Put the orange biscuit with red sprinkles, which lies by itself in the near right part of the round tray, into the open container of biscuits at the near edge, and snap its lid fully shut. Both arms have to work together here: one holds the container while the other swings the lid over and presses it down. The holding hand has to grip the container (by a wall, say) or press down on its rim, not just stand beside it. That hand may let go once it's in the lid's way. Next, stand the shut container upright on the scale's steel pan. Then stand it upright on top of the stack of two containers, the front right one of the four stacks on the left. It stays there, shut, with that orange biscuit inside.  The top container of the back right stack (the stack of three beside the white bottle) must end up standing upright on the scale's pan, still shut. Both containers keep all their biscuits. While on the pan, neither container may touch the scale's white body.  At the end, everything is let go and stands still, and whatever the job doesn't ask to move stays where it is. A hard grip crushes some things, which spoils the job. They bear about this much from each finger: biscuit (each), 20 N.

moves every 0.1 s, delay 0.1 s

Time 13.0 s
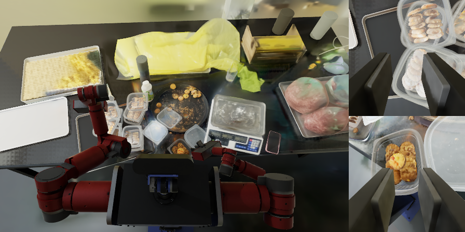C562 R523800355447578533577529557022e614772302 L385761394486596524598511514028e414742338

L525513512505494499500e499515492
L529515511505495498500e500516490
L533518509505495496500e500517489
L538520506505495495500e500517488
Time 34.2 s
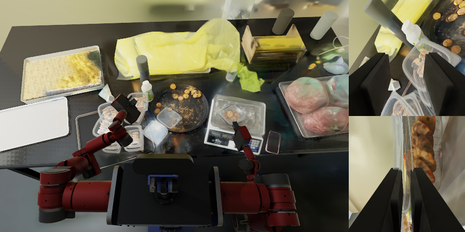C562 R585793396476513596503599487007e595781260 L434758414512553584565560453031e377762331

R500501500499500499495
hold
hold
hold
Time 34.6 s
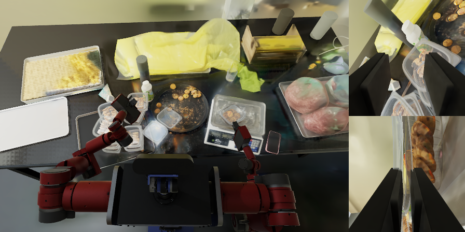C562 R585793396476514596504599487007e594781260 L434758414512553584565560453031e377762331

hold
R499485500502499501495
R497470500504498501495
R484467498504496501495
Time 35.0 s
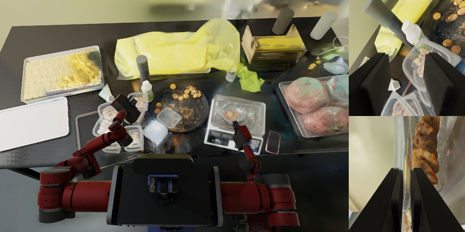C562 R585789396475512596503599488006e594781260 L434758414512553584565560453031e377762331

R472470497504493502495
R455480495503491502495
R444491494502490501495
R438496493501490502495
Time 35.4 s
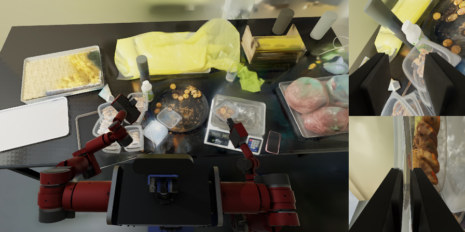C562 R570779394465507593503600493006e592781261 L434758414512553584565560453031e377762331

R438498492501490502495
R437499491501490502495e488499503
R437501490501490501495
R437503489501490501495
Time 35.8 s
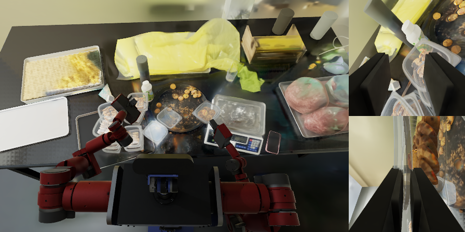C562 R544778391451505587501600495006e586781262 L434758414512553584565560453031e377762331

R437504489501491501495
R437504489501491501495
R437503489500491501495
R437503489501491501495
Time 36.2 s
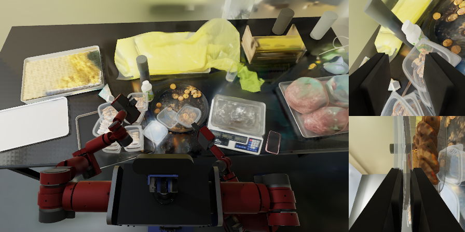C562 R517781386439504579501600496006e579781265 L434758414512553584565560453031e377762331

R436503489501491501495
R437504489501491501495
R437502489501491501495
R440503488500488500495
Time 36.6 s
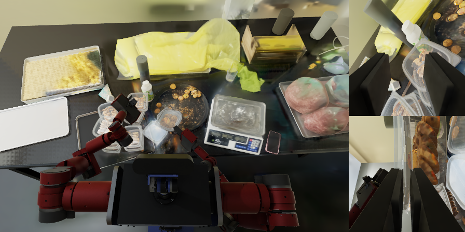C562 R491783381429502571500600497006e572780271 L434758414512553584565560453031e377762331

R442502488500486499495
R445503489501486498495
R445502488501486499495
R445503488501485499495
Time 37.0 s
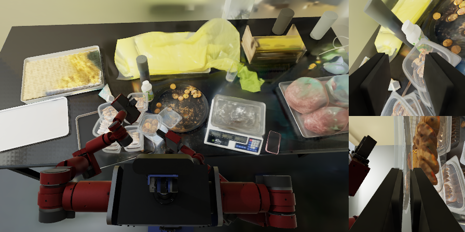C562 R466784376417503555502600497006e569778286 L434758414512553584565560453031e377762331

R446504489501485498495
R457508492502488497495e498471569
R466512495502491497495
R480517498502495498495
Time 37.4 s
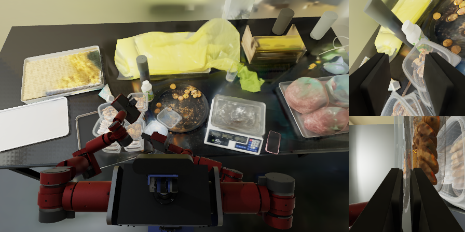C562 R445787371408504539503600496006e568770310 L434758414512553584565560453031e377762331

R491519500502498498495
R496516499
R498509499
R499504499
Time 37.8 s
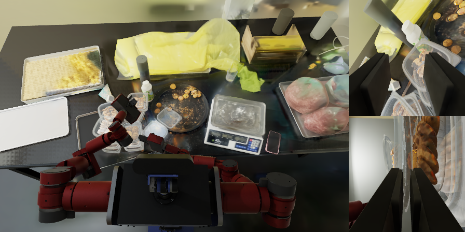C562 R441794371407506536505600498006e563763318 L434758414512553584565560453031e377762331

hold
hold
hold
R500500500500500501521
R500500500500500501521
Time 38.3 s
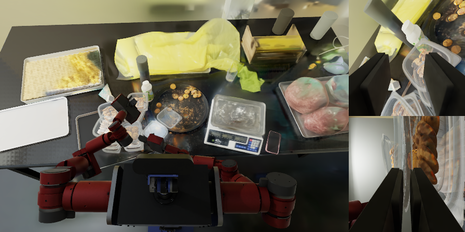C562 R441795370407505536505600498010e562763318 L434758414512553584565560453031e377762331

R500500500500500500511
hold
hold
hold
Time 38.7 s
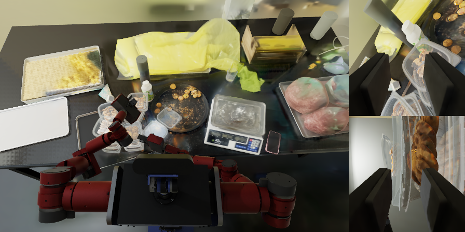C562 R441795370407505536505600498026e563763318 L434758414512553584565560453031e377762331

R511500496
R521499492
R527500492 Le513508493
R527500492 Le516510491
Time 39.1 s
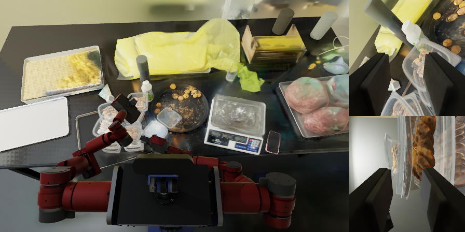C562 R446794368407505535505600499026e570767316 L433758414512553584565560453031e378762331

R537497503500504501500 L512509496502499508500
R548494513500508501500 L521516493506499519500
R552495517500510502500e531519465 L527519492507500522500e536510489
R551494517500510503500 L527519492506500522500e540512485
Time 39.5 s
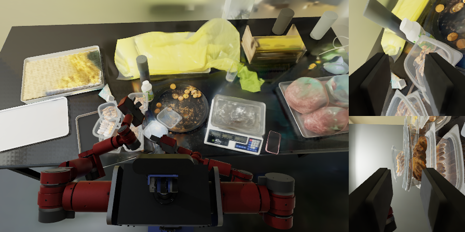C562 R462791370409504542504600499026e583774307 L439762413502548587553574458031e385764330

R549495518500509502505 L525521492505499521500
R549493520500509501505 L521521493506499521500
R548492522500510500518 L517525496506499519500e529514475
R547492523499510501516 L515532496505499516500e526513475
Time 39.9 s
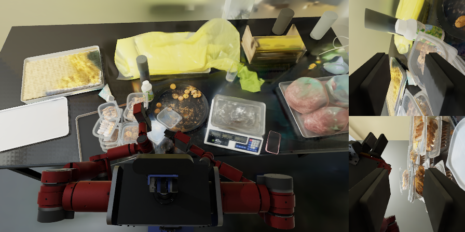C562 R483788378416501554502600500037e593778296 L448770411487537592528590468031e397767325

R545491524499510501520 L506536498504497513495
R545491525500510500515 L500537501504497511495
R544490525500510501520 L497537503505497510494
R544490526500510500515 L496537503505497511495e517504486
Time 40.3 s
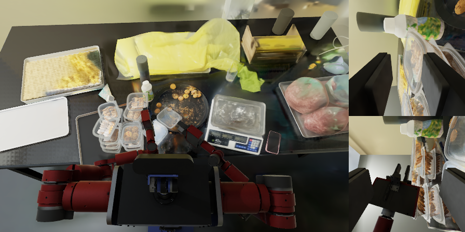C562 R502784389425501566501600499069e594781286 L449785411478525594513596477026e403770319

R525494515500506500500 L499521501502499507500e514504486
R506498503 L501509496
L502501497
L502501498
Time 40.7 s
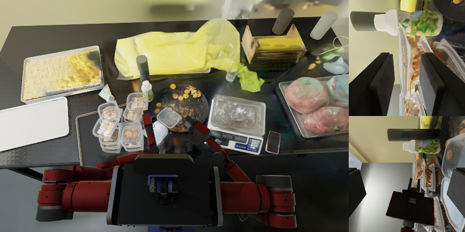C562 R511782394429501571501600499079e593781284 L448792412475520595506598481024e406771317

L502501498
L502501498
L501500498
hold
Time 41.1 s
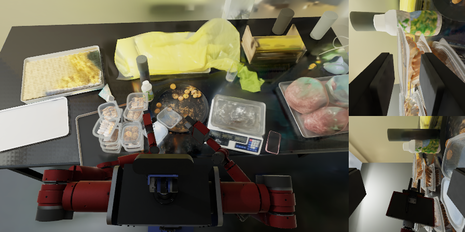C562 R511782394429501571501600499079e593781284 L449792412475520595506598480024e406771316

hold
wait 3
L498502508
L496504515
L495503518
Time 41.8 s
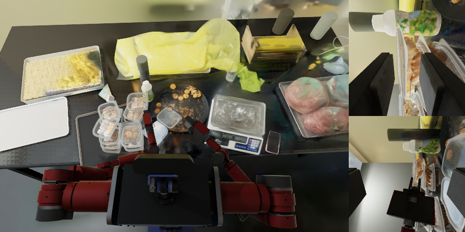C562 R511782394429501571501600499079e593781284 L448793414475521595505598480024e407771317

L495503518e507497500
L497501511499500500495e507500495
L498503501498499500495
L500500500500500500492
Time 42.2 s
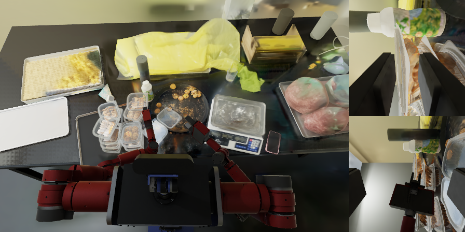C562 R511782394429501571501600499079e593781284 L447794419475521594505598479021e408769317

L500500500500500500492
L500500500500500500493
L500500500500500500494
L500500500500500500495
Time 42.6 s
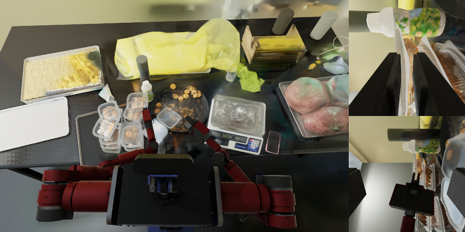C562 R511782394429501571501600499079e593781284 L447794419475521594505598479009e409769317

L500500500500500500495
hold
hold
hold
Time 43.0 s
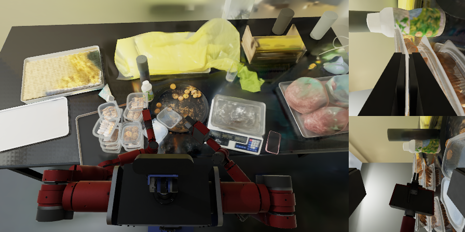C562 R511782394429501571501600499079e593781284 L447794419475521594505598479002e409769317

hold
L500500500500500500506
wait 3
L505500494
L510500487501498500500
L513500484
L514500485500498499500e518502484
L513501485e519501483
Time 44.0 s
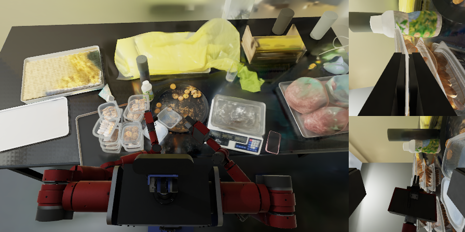C562 R511782394429501571501600499079e593781284 L450794415472520594505598481002e413769315

L512503483499498499500
L507501490
L503500498
hold
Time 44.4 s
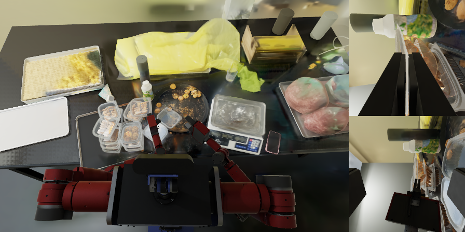C562 R511782394429501571501600499079e593781284 L454794410471521593506598480002e418770311

hold
L501501499500500500518
L501501498500500500518
L500500499500500500526
L500500499500500501519
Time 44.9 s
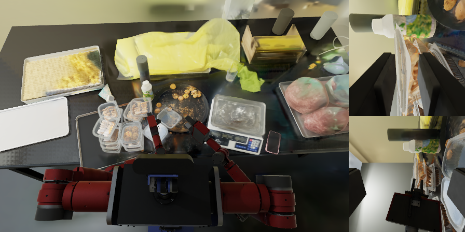C562 R511782394429501571501600499079e593781284 L454794410471521593507598480027e418770310

L501500498500500501525
L501500498500500500519e504502493
L495504502501501500515e497505493
L489509504501502500510
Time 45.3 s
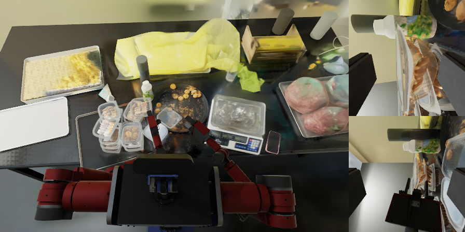C562 R511782394429501571501600499079e593781284 L454794409471520594506598481062e418770309

L486510506502502501513
L485510506502502501510
L491506503
L497502501
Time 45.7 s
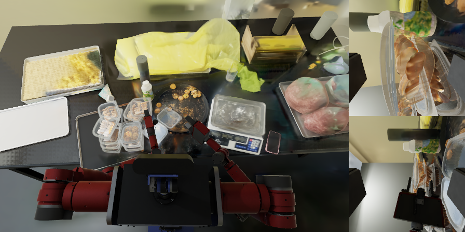C562 R511782394429501571501600499079e593781284 L450798411474518595505598483078e413772309

hold
hold
L497502509
L495504518
L494503522
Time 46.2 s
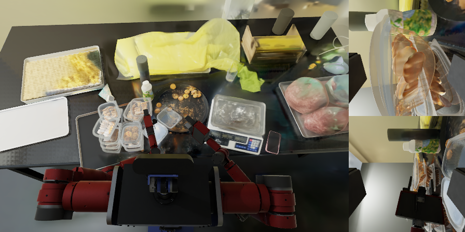C562 R511782394429501571501600499079e593781284 L448799414474518595505598483078e412772311

L494503522
L496501513501500501471
L499499504501500501471
L500500500500500500486
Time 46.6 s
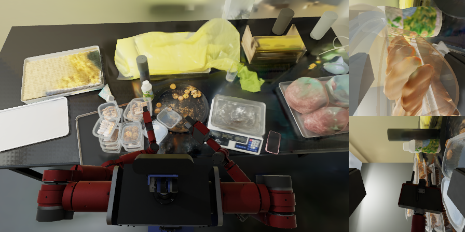C562 R511782394429501571501600499079e593781284 L446800421474517595504599483059e413768316

hold
hold
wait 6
L501497500503500501495
L501493500506500502507
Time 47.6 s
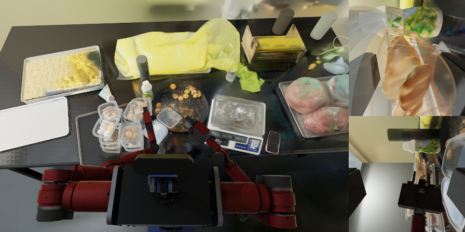C562 R511782394429501571501600499079e593781284 L446800421474516595504599484051e413768317

L502491500506500502500
L503491500506500502507
L509485497505502501500
L515479495504505501500
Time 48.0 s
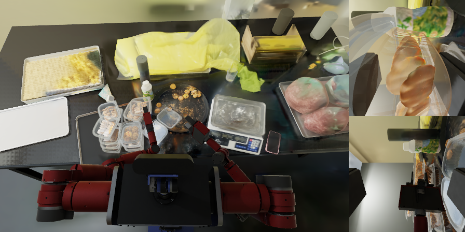C562 R511782394429501571501600499079e593781284 L448796420474507596501600493049e414767318

L521480490503509500500
L526481487502512500507
L531484484502514500500
L536486483502516500500e491514480
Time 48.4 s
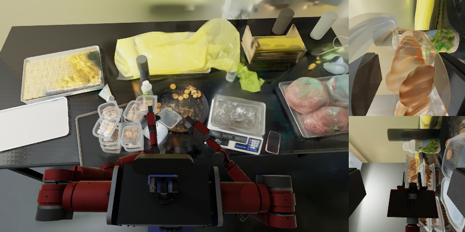C562 R511782394429501571501600499079e593781284 L458787416488503599500600497048e409771313

L533491485501518500500e488514480
L526497486499517499500
L527498487500517500500
L529498487500518500500
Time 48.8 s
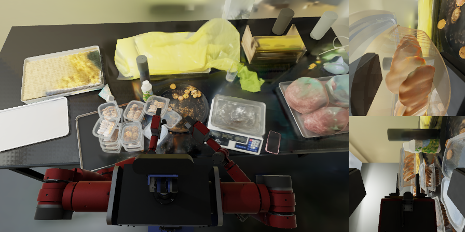C562 R511782394429501571501600499079e593781284 L472784410515502599500600498048e404776308

L529498487500518500500e487505494
L529498487501518500500e491504494
L528499487500517500500
L529497487500518501500
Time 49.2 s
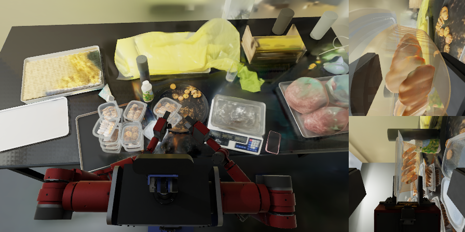C562 R511782394429501571501600499079e593781284 L486783404542502591499600498048e398778307

L517497493501510500500
L502498500e501501498
Le503502494
hold
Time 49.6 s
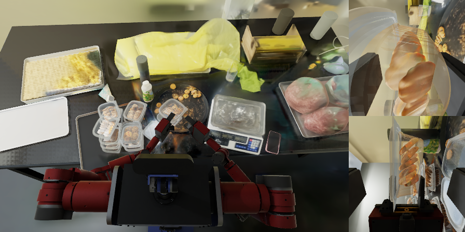C562 R511782394429501571501600499079e593781284 L492783401553502585499600499048e396777309

hold
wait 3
R486500516499497500500
R472501531499494500500
R472498532501496499500
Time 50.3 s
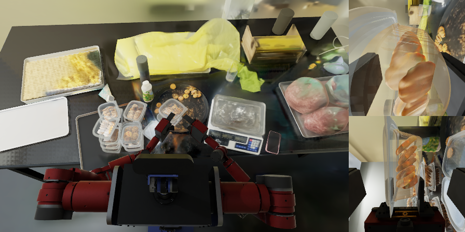C562 R506783398427502568500600497079e593780290 L492783402552502585499600499048e396777309

R478499526
R478498520
R479498518
R488498510500499500465
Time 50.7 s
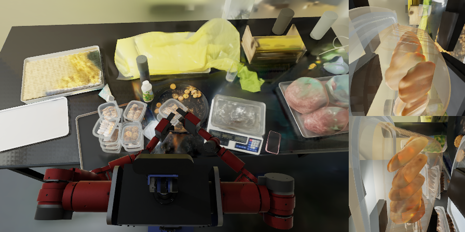C562 R497783408426502567501600498079e591775306 L492783402552502585499600499048e396777309

R496498503500499500465e502495509
R500500501500500500481
hold
hold
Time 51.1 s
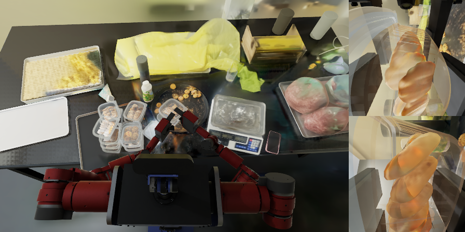C562 R495783410425502567501600498047e590773310 L492783402552502585499600499048e396777309

hold
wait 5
L500500500500500500523
L500500500500500500523
L500500500500500500509
